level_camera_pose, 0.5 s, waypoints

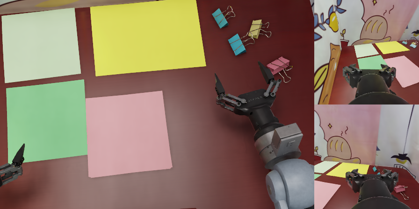R 182 799 322, -27 27 92, 96 1 28, 103. L -340 800 150, 11 57 82, 99 0 -14, 103. Camera 929, 0 96 28, 100 0 0
R546700330473527592596501528103 L415700288511557582599500486103

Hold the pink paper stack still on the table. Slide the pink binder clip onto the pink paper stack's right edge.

R549701330475534591593482532094 L424702291524557578591515461095
